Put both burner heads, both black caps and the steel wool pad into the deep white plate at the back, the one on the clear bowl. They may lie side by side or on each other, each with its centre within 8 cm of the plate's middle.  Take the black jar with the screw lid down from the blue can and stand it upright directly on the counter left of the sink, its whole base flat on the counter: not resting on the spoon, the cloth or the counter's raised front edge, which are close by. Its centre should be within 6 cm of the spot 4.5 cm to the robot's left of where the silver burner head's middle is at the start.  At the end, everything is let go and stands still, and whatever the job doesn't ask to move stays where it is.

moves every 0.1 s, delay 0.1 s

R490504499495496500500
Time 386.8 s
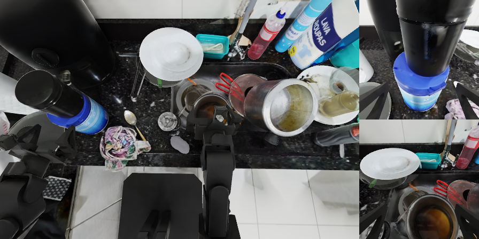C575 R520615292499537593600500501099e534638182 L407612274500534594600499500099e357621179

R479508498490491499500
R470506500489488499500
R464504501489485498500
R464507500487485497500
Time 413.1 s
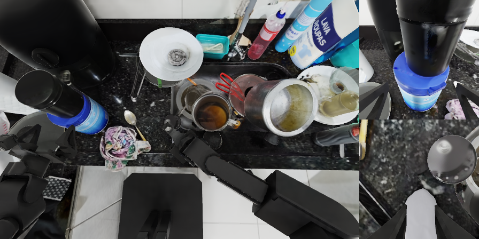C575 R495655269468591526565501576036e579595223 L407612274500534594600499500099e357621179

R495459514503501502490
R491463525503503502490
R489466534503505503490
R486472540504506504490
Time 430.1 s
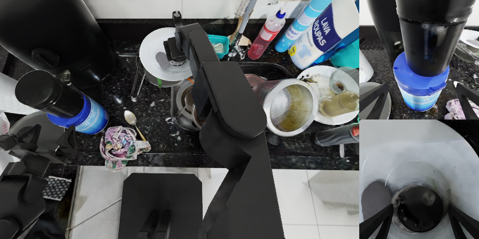C575 R494637357479590538594507534079e524567268 L407612274500534594600499500099e357621179

R491502498
R493502498
R496500499
R497499500
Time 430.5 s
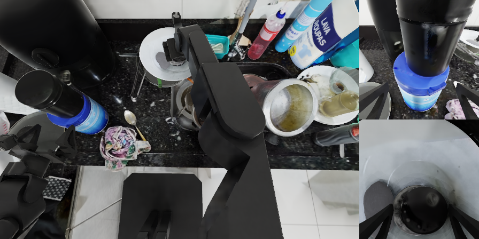C575 R493638357478590538594509533079e524567268 L407612274500534594600499500099e357621179

R497498500
R498499500
R498499500
hold
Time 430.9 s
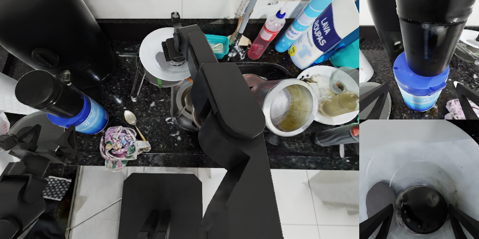C575 R492638357477590538594509534080e524567268 L407612274500534594600499500099e357621179

hold
R503489495
R506479490
R511474481
R516475476
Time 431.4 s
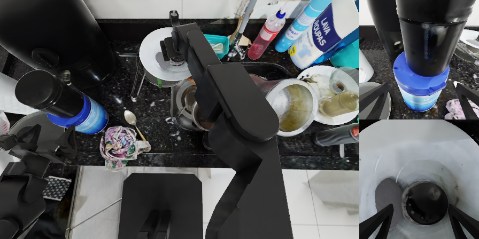C575 R492634354478590538594509533080e531567267 L407612274500534594600499500099e357621179

R510483468501499501500
R505491464
R504499459500498500520
R509500460500499499520
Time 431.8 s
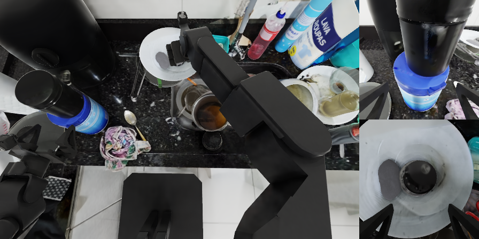C575 R498628343479589540595508531084e550567261 L407612274500534594600499500099e357621179

R512499461500499499512e534511478
R513499462e531512478
R511502461500500500500
R513501462500500498500
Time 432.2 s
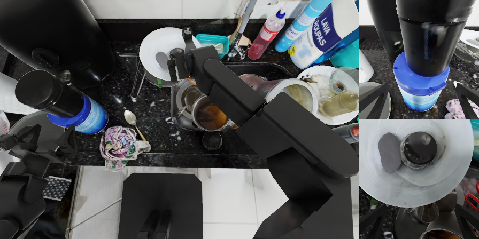C575 R502628329480590540595508529099e562571253 L407612274500534594600499500099e357621179

R513500463500500498500
R514501463
R515505461500500498500
R516505461500501498500e523508475
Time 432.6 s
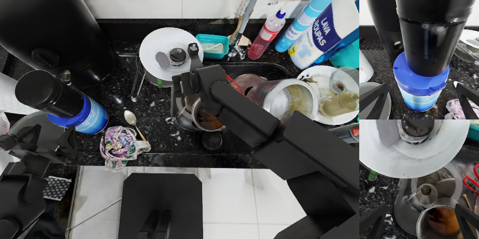C575 R507628316483590541596506528099e571572246 L407612274500534594600499500099e357621179

R515505461e521508475
R513505462499501500500
R517502464500502498500
R515501464
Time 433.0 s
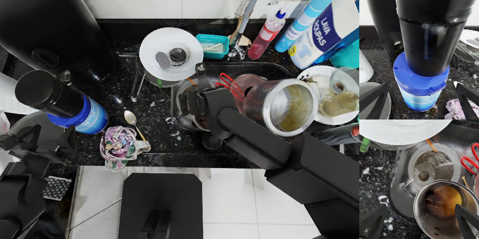C575 R514630300486590541597504525099e580574236 L407612274500534594600499500099e357621179

R514503462500501498500
R516505462
R514505461500500498500
R516506461
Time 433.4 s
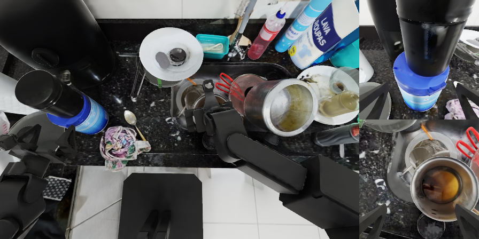C575 R518630289487590542597503523099e585574229 L407612274500534594600499500099e357621179

R515509459498500498500
R515510462498501498500e513503475
R510508474e508504482
R506514481
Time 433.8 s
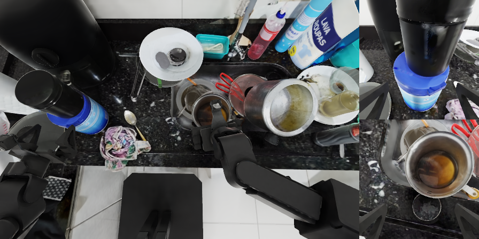C575 R523633276489590542598501522099e591574221 L407612274500534594600499500099e357621179

R507512490
R510516487499501498500
R510514488
R506512492
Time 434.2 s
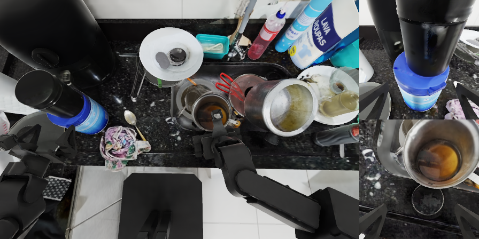C575 R524637272489590542598502521099e592576217 L407612274500534594600499500099e357621179

R505513493
R506513495
R505513497
R506515497
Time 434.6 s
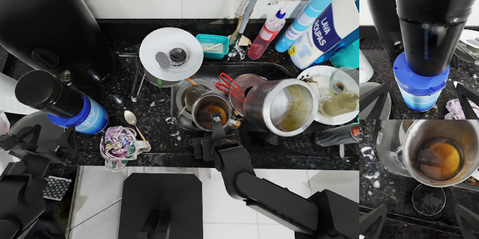C575 R524639271489590543598502522099e592577216 L407612274500534594600499500099e357621179

R507515497499502498500
R506513497498501498500
R504510497
R503507499
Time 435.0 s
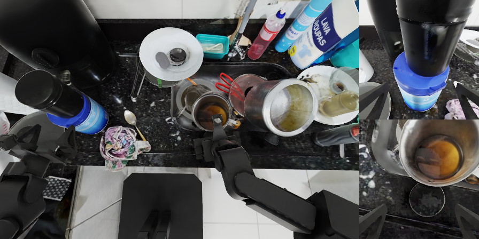C575 R525642271490590543598501521099e592578216 L407612274500534594600499500099e357621179

R503506498
R503506498
R503506498
R501505498
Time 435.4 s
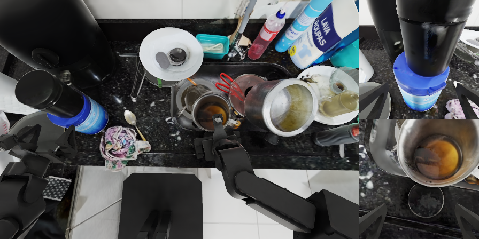C575 R526643271490590543598501520099e592578216 L407612274500534594600499500099e357621179

R501504498
R500502499
hold
hold
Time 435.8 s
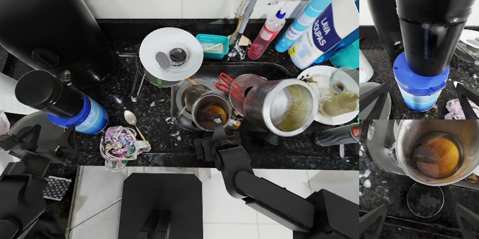C575 R526643271491590542598501520099e592578216 L407612274500534594600499500099e357621179

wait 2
R504504502
R509509504
R510515503
R508518500
R505512499
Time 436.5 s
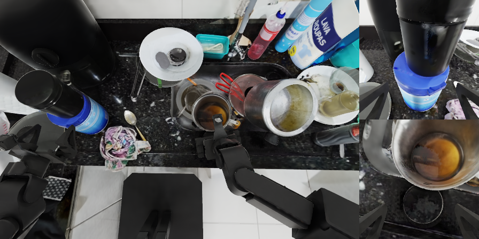C575 R528647272491590543598500522099e592579215 L407612274500534594600499500099e357621179

R502511498
R499510499
R499511498
R499510498
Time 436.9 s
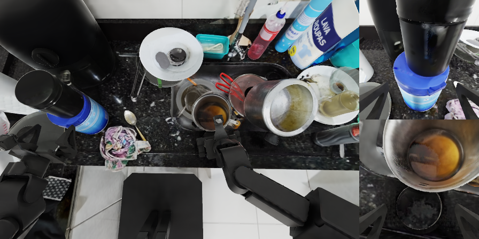C575 R529650273491590543598499521099e591580215 L407612274500534594600499500099e357621179

R500510497
R499511497
R500511496
R499508496
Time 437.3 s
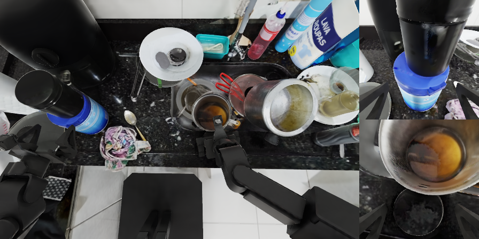C575 R529653273491590543598499521099e591581215 L407612274500534594600499500099e357621179

R500505496
R499503497
R499502497
R499502497
R499502497
R499502497
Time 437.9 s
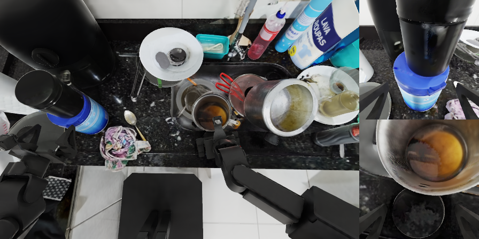C575 R529654273491590543598500521099e590582215 L407612274500534594600499500099e357621179

R499501498
hold
hold
hold
R499500500500500500460
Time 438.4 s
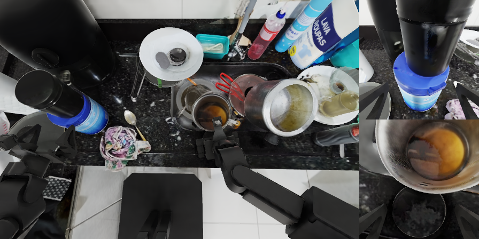C575 R529655272491590542598500521099e590582215 L407612274500534594600499500099e357621179

R499500500500500500460
R499500500500500500472
R500500500500500500482
R500500500500500500482
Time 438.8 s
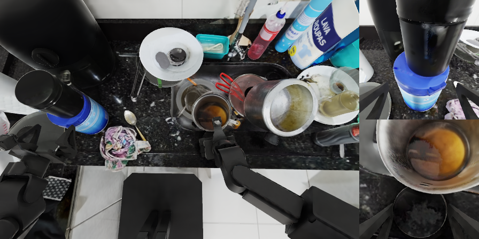C575 R528655272491590542598500521077e590582215 L407612274500534594600499500099e357621179

R500500500500500500482
R506498496
R512496492
R521490491
R529484493
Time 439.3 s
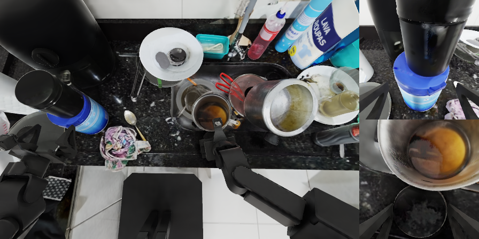C575 R530655270490591541598501522077e592580213 L407612274500534594600499500099e357621179

R523471499
R511459504503501500490
R498454510
R493456516502499502490
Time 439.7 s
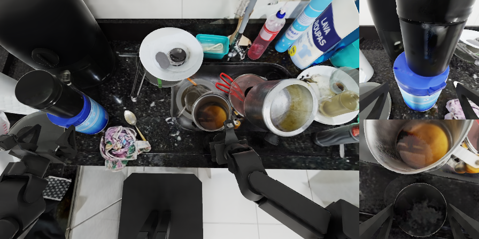C575 R536649267492592538598500521077e595574210 L407612274500534594600499500099e357621179

R489461537506499502490
R487468547507499502490
R483476549506499502490
R487479550506500501490e487512522
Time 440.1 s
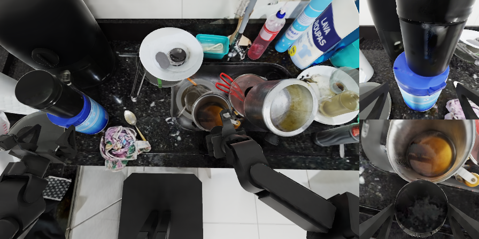C575 R531641274489593536597503524077e594573214 L407612274500534594600499500099e357621179

R491478551506501501490e487510521
R490478550506502502490
R490477550506501502490
R490475550506501502490
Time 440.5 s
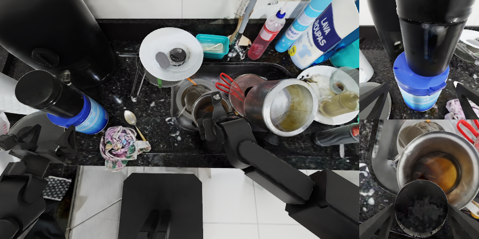C575 R524639287486592536596504527077e588577223 L407612274500534594600499500099e357621179

R491476550505502501490
R490476549505501502490
R490476549505501502490
R491477547504502502490
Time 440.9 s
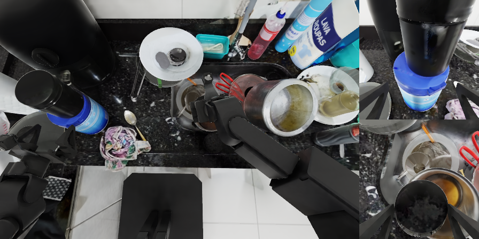C575 R518636300484591537596505529077e581579232 L407612274500534594600499500099e357621179

R491476548504502502490
R489477547503501502490e479500523
R490478547503501502490e478500522
R491478548505502502490
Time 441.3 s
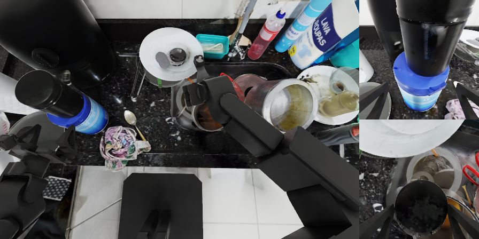C575 R511634313482592536595506531077e573579241 L407612274500534594600499500099e357621179

R493476548504503502490
R493475549504502502490
R491477548504502502490
R491479546503503502490
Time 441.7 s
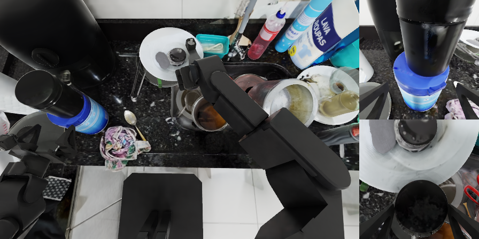C575 R505632326481591536594507533077e563579249 L407612274500534594600499500099e357621179

R491481545503502502490
R491482546503502502490
R492483545502503502490
R492484544502503502490
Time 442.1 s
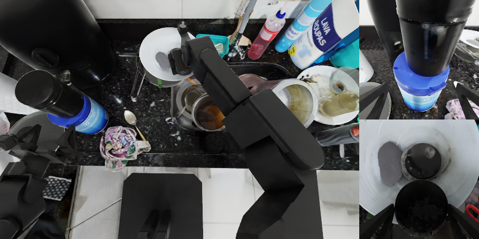C575 R498630340478591536593508535077e551576258 L407612274500534594600499500099e357621179

R493487542502502501490e461486520
R496490538502503501490
R500491529501505503490
R506493522501504502490
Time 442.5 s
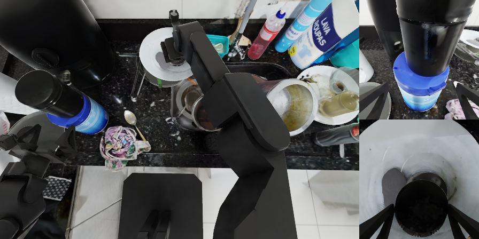C575 R492632351477591536593509537077e536573264 L407612274500534594600499500099e357621179

R508494519502504502490
R507496516502504501490
R502495513502502501490
R501491512503502502490
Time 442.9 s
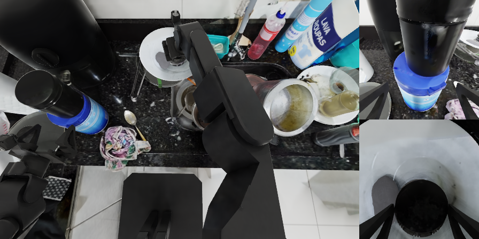C575 R492636355477591536593510535077e529571266 L407612274500534594600499500099e357621179

R504491511502502501490
R505494509
R505496508
R505499505
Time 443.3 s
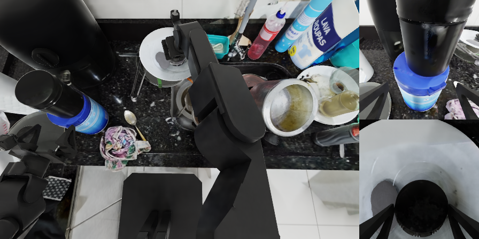C575 R492636357476590537593510535077e525570267 L407612274500534594600499500099e357621179

R505499504
R505497504501502500514
R505497503501502500512
R504496503501501500510
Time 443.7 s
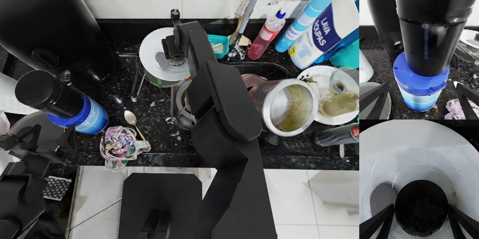C575 R492636358476590538593510534082e524569268 L407612274500534594600499500099e357621179

R504497502
R504497503
R503497502
R503497502
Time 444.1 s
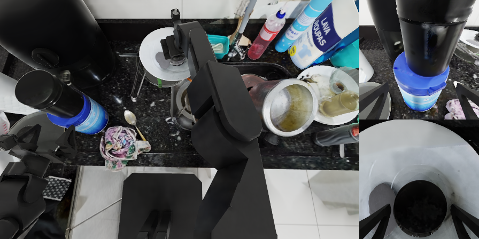C575 R492636358477590538593510534087e524569268 L407612274500534594600499500099e357621179

R501497502
R500497501
R501498501
R500498501
R500498501
hold
